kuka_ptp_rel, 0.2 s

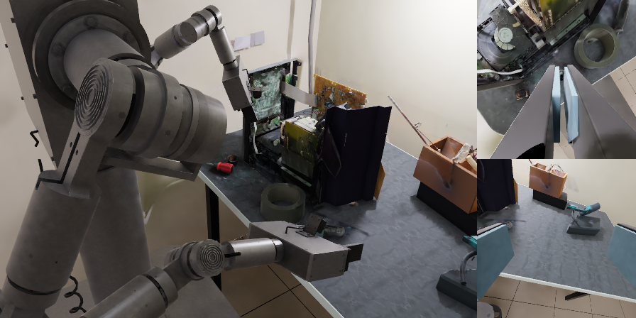R joints 59 -86 72 118 -47 -26 -152, 310 -406 212, 93 0 -38, 10 -96 26, 82. L joints -125 -109 152 -91 -13 105 -37, 432 57 231, 28 -20 -94, -55 -84 2, 3. Camera -144 -791 768, 45 71 -55, 84 -53 0

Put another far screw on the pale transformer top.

L: PTP_REL {A1 -1.70, A2 0.29, A3 0.57, A4 1.45, A5 -1.16, A6 -2.40, A7 -0.48}
L: GRIP(0.6)
